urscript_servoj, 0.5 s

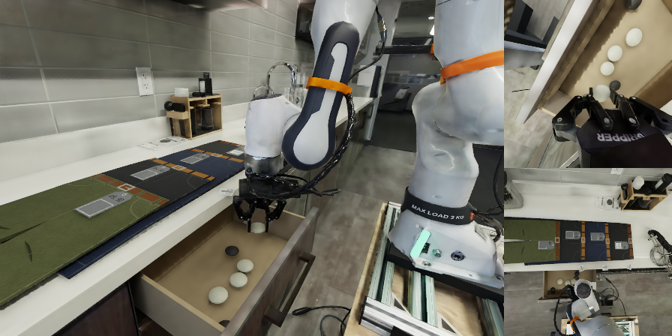R joints 27 13 -3 -155 -4 169 80, 362 171 126, 1 0 -100, 79 61 1, 43. Camera 80 649 523, 50 -78 -37, -83 -55 3
servoj([0.4786, 0.2184, -0.0477, -2.7107, -0.0679, 2.9570, 1.3897])
rq_move(131)

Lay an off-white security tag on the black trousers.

servoj([0.4708, -0.2370, -0.0581, -2.7509, -0.0606, 2.5277, 1.3553])
rq_move(168)
